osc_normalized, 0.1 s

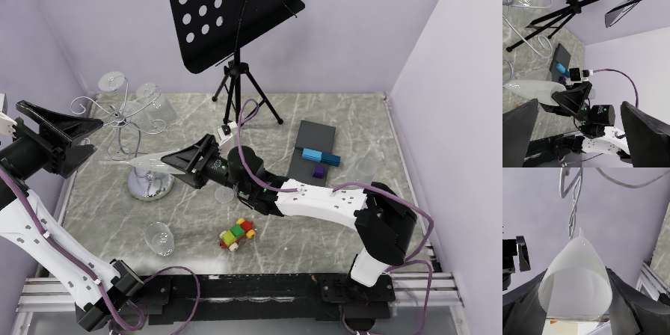R 229 169 315, 48 87 0, 10 -6 -99, 53. L 193 292 466, 87 -43 -24, 1 -47 88, 89. Camera -180 5 966, 52 -3 -85, -2 -100 2

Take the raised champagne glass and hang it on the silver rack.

[-0.007, -0.050, 0.000, 0.076, 0.027, 0.014, 0.26, -0.002, -0.002, 0.000, 0.001, -0.005, -0.002, -1.00]
